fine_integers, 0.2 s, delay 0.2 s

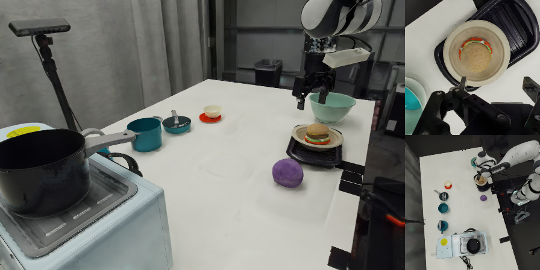R 405 -311 137, -2 0 -100, 50 87 -1, 88. Camera 275 499 441, 49 -74 -46, -84 -54 -4
40457,-31103,13702,-8061,-30162,105,8760

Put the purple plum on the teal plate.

39968,-17486,13113,-4977,-30936,134,8747
